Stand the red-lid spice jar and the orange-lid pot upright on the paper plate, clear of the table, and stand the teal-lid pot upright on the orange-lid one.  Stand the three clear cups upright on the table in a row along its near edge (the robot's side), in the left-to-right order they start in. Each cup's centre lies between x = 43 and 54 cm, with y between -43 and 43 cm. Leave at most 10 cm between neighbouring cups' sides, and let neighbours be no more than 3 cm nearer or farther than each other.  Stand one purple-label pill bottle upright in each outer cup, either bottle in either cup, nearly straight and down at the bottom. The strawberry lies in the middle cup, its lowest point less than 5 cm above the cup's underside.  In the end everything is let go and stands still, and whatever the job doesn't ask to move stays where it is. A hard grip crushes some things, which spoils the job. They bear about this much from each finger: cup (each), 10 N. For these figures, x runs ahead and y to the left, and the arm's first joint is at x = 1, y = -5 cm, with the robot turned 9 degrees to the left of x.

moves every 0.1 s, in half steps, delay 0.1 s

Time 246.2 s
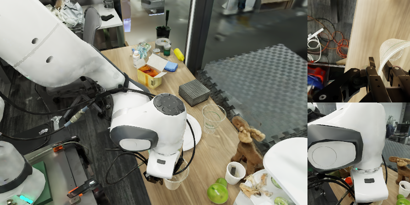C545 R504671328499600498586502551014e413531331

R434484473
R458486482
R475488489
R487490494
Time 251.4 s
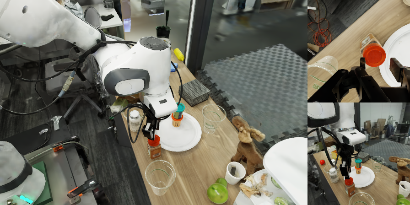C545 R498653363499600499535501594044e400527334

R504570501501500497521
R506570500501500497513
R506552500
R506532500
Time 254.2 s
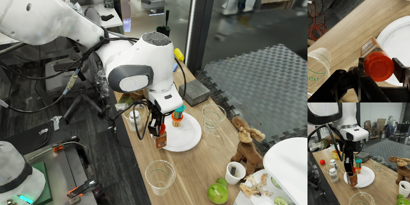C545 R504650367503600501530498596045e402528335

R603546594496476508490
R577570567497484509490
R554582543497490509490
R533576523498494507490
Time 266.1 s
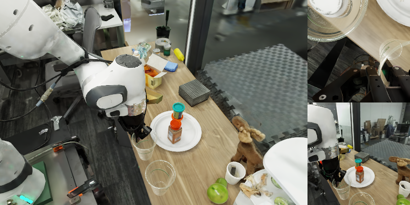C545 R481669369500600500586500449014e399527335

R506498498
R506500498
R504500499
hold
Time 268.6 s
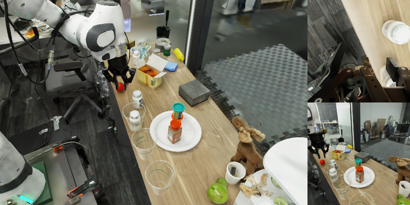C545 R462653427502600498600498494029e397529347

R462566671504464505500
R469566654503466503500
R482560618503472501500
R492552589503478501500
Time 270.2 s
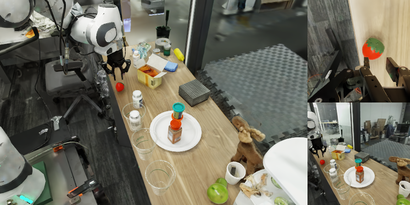C545 R454667459500600499598500517029e408539369

hold
hold
hold
hold
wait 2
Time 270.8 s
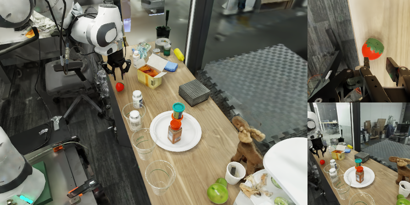C545 R455667459500600499599500517029e408540369

hold
R497514505500500500540
R495528510500500500540
R497546509500500500539
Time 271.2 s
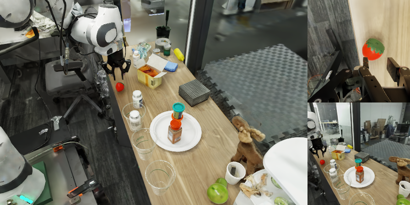C545 R454668459500600500599500517036e408540370

R499558509500500500530
R502562506500500500521
R504560505500500500513
R506540504
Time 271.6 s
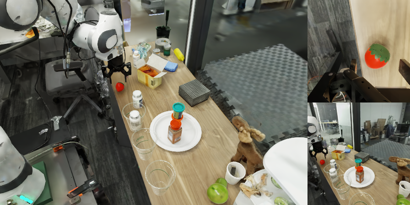C545 R453676460499600500598501517068e410543373

R506522504
R506506504
R503498503
R503496501
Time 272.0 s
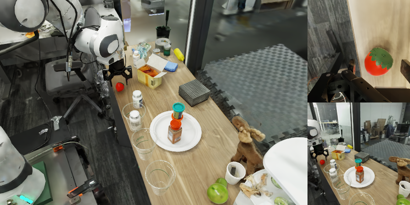C545 R454680460499600500599501517070e411545375

hold
hold
hold
R501500496
hold
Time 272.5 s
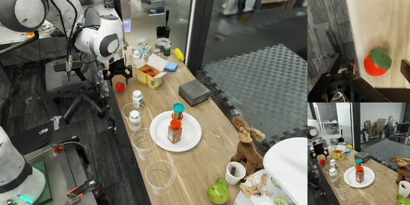C545 R454679461499600500598501517070e411545375

hold
hold
hold
hold
R499500498499502498460
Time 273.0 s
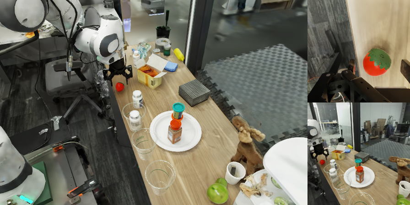C545 R454679460499600500598501518070e411545375

R499500498499502498460
R497500499500502500460
R497500499500502500460
R497498499500502500460
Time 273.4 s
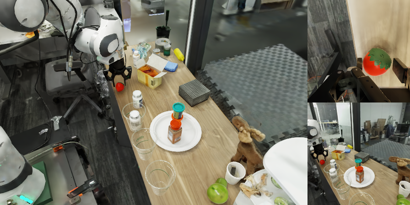C545 R454679460500600499598500518045e411545375

R497498499502502499460
R497480499500502500462
R499464498500500500462
R503426484500496500462
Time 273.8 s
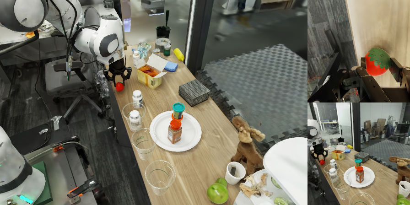C545 R454679460500600500598500517038e411544374

R506394468500492500490
R518376427498480501490
R529370391497468503490
R539386357497458505490
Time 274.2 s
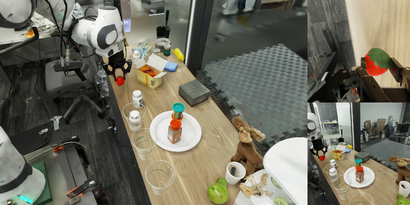C545 R457666458502600501598498521038e407539368

R543404336497452505490
R540426329498450507490
R535440326498448507490
R534452329500446506490
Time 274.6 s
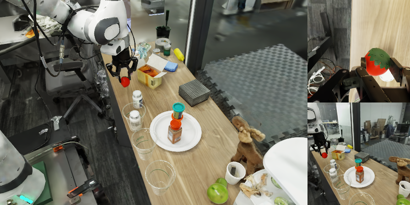C545 R466653436503600500591497541038e401531353

R533460331500444506490
R533466331501444508490
R535470332501442508490
R536474334501442508490
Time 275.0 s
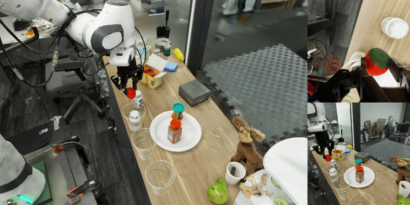C545 R475648411503600499578498563038e395527340

R539478338502442506490
R540484339502444506490
R540488341501444504490
R538492355499448504490
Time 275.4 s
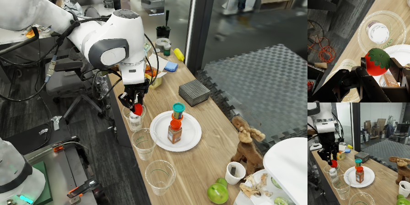C545 R483646386502600500559499581038e391526332

R535496370499452503490
R527498403499460503490
R518502429499468503490
R511500458499476503490
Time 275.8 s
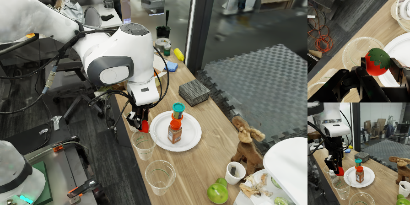C545 R488646367501600500542499591038e389526328

R505498477499484503490
R504496488498488501490
R504496492498492501490
R504496492498492501490
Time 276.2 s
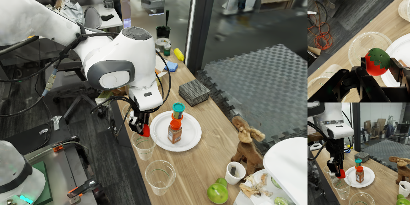C545 R489647364500600500538500593038e389526327

R504494492500492500490
R504494492500494500490
R503494495
R501494497
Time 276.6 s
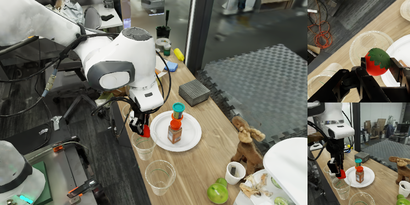C545 R489647363500600500535500594038e389526327

R501496502
hold
hold
hold
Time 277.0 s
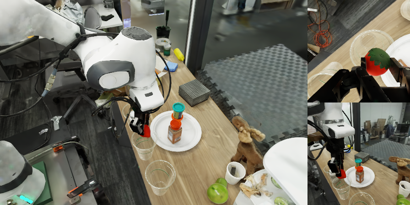C545 R489646363501600500534500594038e389526327

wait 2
R500516500
R502532499
R502566499
R503598501
R503612503
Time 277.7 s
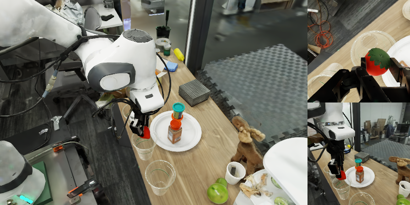C545 R489649363500600499534501594038e391526328

R505614503
R507594502
R509576501
R509548501
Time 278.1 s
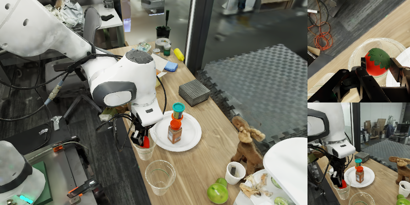C545 R488663363499600499534501594038e399527333

R507530502
R507516502
R507510502
R505508503
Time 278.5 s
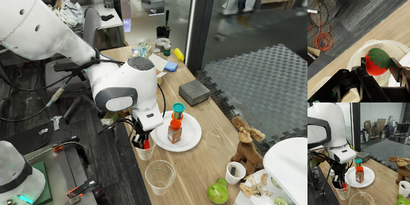C545 R489667363499600499534502594038e402528335

R505508503
R503510501
R500510500
R500506500
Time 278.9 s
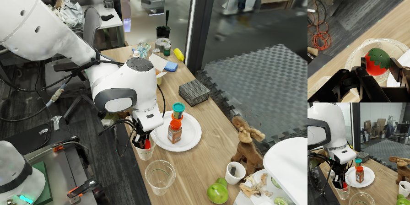C545 R489668363500600500534500594038e403528336

hold
hold
hold
hold
R501498502500500500514
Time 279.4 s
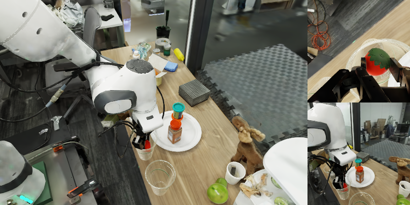C545 R489668363500600500534500594038e403528336

R501498502500500500508
R501480502500500500508
R501462502
R499422503
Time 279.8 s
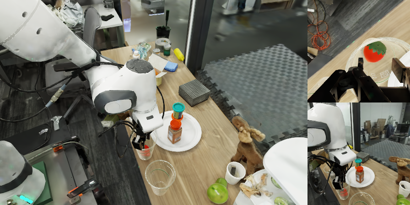C545 R490668363501600500534499594046e402528335

R496384501
R487360525
R483348550
R472382594
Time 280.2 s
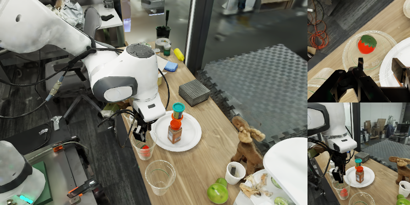C545 R491655366501600503533497594046e396526332

R466418625492504503500
R464468645492504503500
R467504654491506505500
R471530655491506505500
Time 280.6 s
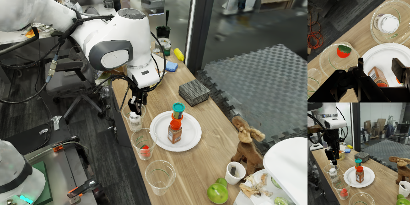C545 R486642385502600503531496595046e390526331

R478546657493508504500
R486558654493508504500
R491564657495508504500
R494564641496508501500
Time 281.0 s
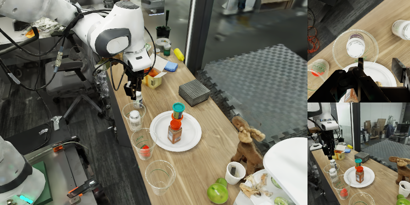C545 R480647409501600501531498595046e397527341

R498560629498508501500
R501548599498508501500
R504536575498508501500
R509520546498508501500
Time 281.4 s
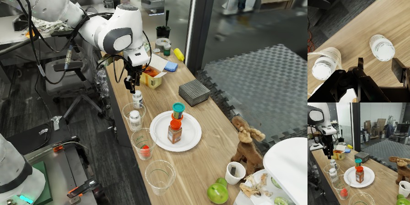C545 R478656426500600501531499595046e405531351

R509508527498508501500
R509502514497508499500
R505498509497508499500
R504498507497506499500
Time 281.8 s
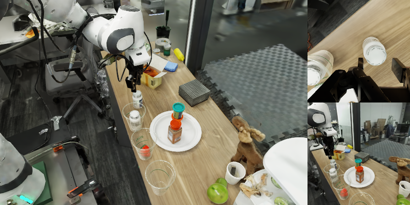C545 R478658430500600501532499595046e407533355

R502498506498506501500
R501500504
hold
hold
